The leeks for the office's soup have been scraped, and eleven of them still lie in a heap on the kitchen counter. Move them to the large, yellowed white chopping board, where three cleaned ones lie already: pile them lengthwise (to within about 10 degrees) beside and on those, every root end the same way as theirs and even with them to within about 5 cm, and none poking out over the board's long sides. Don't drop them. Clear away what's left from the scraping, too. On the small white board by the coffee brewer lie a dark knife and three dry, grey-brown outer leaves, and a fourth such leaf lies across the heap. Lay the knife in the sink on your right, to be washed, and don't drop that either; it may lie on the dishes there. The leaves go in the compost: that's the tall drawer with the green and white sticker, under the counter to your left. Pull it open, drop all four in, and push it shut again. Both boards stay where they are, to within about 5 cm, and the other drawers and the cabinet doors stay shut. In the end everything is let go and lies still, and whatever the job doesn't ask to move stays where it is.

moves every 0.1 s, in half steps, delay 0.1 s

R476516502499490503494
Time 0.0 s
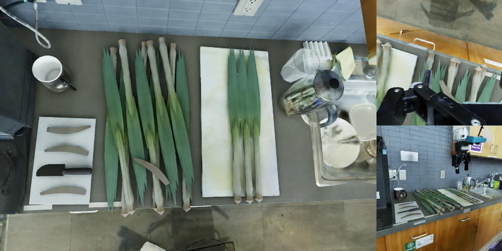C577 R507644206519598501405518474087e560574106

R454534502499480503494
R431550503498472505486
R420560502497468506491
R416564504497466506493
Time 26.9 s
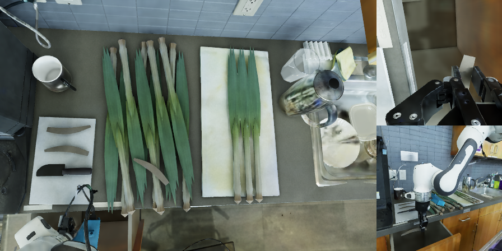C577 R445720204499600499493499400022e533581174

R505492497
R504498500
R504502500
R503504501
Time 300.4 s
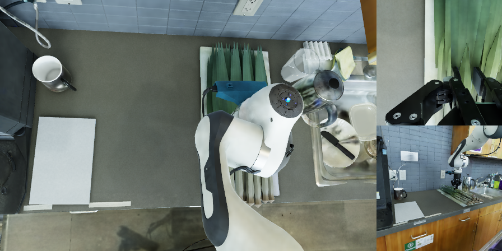C577 R560695282498600497600502504023e536582176

R514494531506508494490e446530518
R513492532505506493490
R506490528503502494490
R501486527503500494490
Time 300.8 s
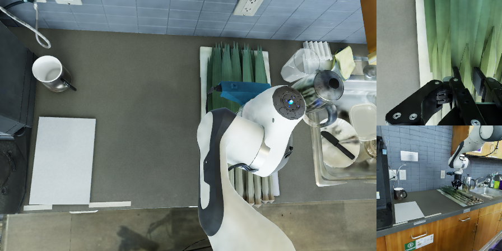C577 R562697283498600499600502499023e533584178

R499480528503498494490
R497476529504498495490
R497474529504498495490
R496474527504498495490
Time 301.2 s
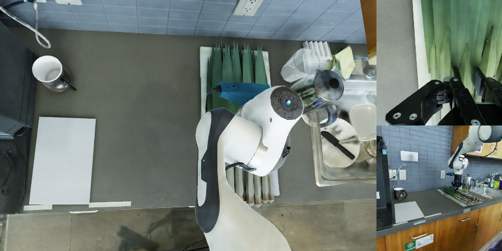C577 R563697283498600499600502499023e532584178

R495478525
R496486518
R498494510
hold
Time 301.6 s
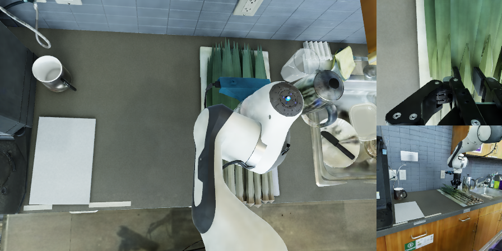C577 R562694286500600501600500501023e530585178

hold
hold
hold
hold
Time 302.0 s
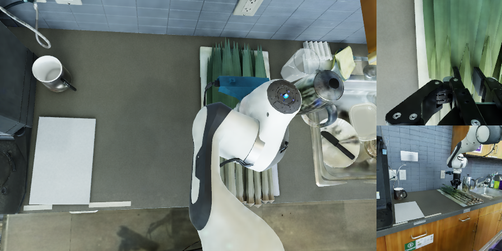C577 R562695286501600500600499501023e529586179

hold
R496512505
R491526509
R493538508
R496546509e470532525
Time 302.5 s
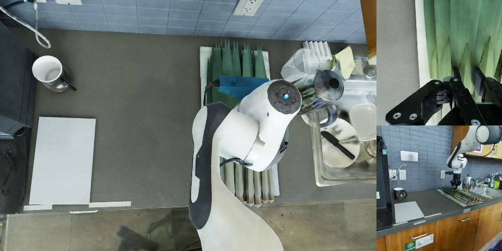C577 R561696286500600500600500500023e528587180

R500536509e473530521
R505524509
R506512508501498497514
R506504506501498497509
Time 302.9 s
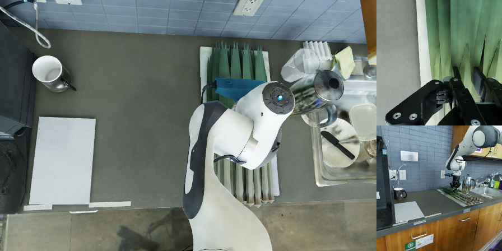C577 R561701287499600499600501500023e526589182

R505500504502498499509
R504500503
hold
R501506497
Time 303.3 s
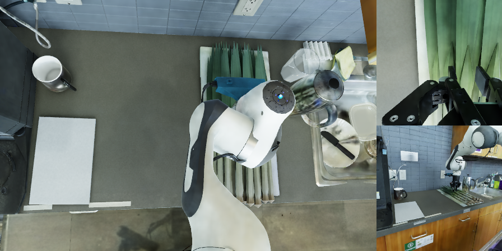C577 R561700288500600500600500500032e526590182

R501506497
R499506498
R499504498
hold
hold
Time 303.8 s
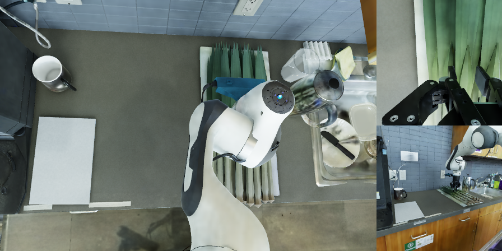C577 R562701288500600500600500500032e525590182

R499472498
R499440498
R469416494500492500506
R439400483498482501506e493466445
R413416477496476502515e486468440
R403436471496472502511
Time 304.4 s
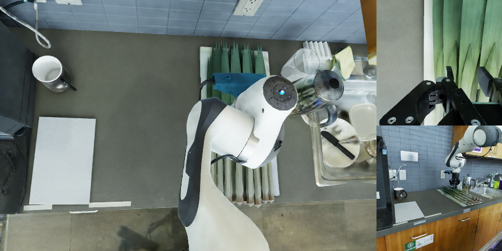C577 R555690288500600501600500507040e524588177

R406458469497472499508
R437474471496478497500
R440478469496478500510e490488464
R438478465496476500510e490488464
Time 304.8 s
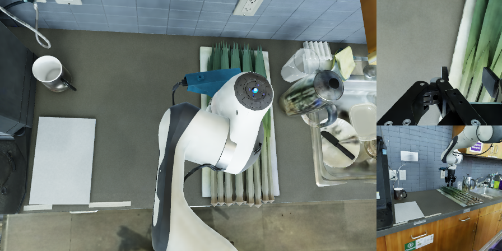C577 R541685286501600502598499520051e520586171

R429476465496474500508
R437482471496478502500
R442484472496480502511
R454484473496482502511
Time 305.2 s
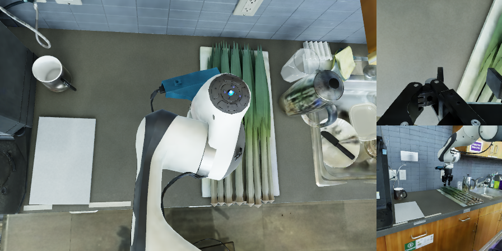C577 R530683284501600502595499532062e517585167

R462482475496484502508e499490478
R469482476496486502500e498492479
R474482477496488502500
R479486482496492502500
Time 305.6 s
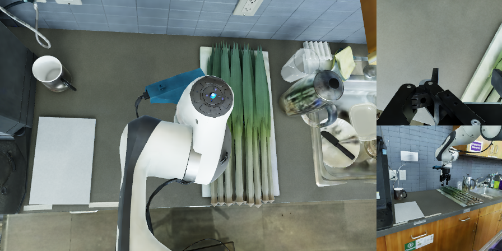C577 R524681282501600501592499539070e516585165

R480490484496494502500
R483490484496494502500
R483490486496494502500
R483488486496494502500
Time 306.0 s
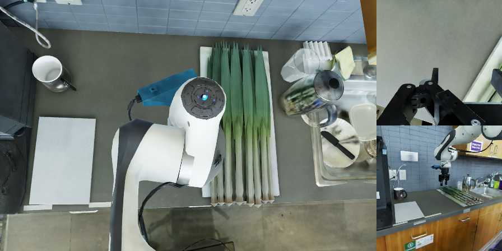C577 R521681281501600501591499542070e515585163

R487488489e495500491
R492488489e496500493
R496488493
R500492496
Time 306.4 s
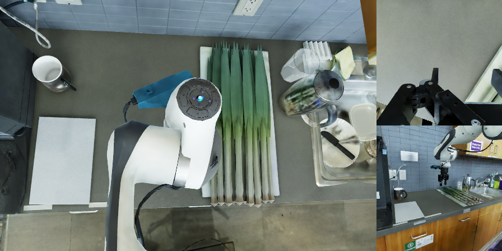C577 R519680280500600501590500544070e515585163

R502494495
R502494495
R501494497
R500494500
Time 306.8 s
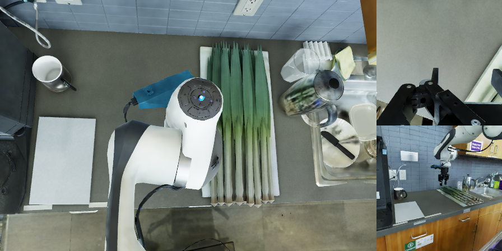C577 R519680279500600500590500544070e515585162

hold
hold
hold
hold
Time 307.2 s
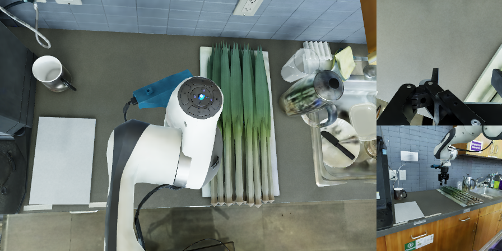C577 R519679279500600500590500544070e515585162

hold
hold
hold
hold
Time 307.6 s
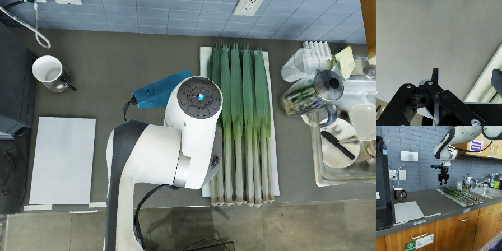C577 R519679279500600500590500544070e515585162

hold
hold
hold
hold
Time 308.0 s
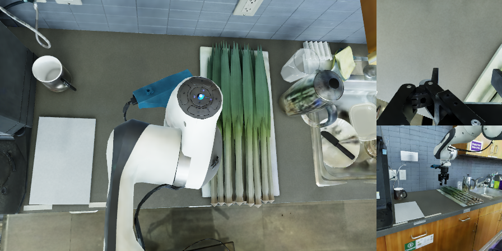C577 R519679279500600500590500544070e515585162

hold
hold
hold
hold
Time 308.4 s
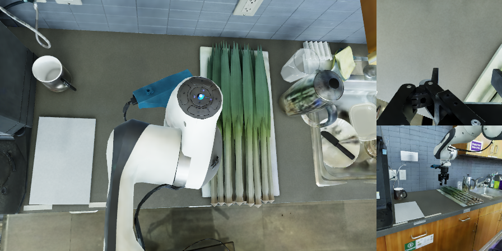C577 R519679279500600500590500544070e515585162

done
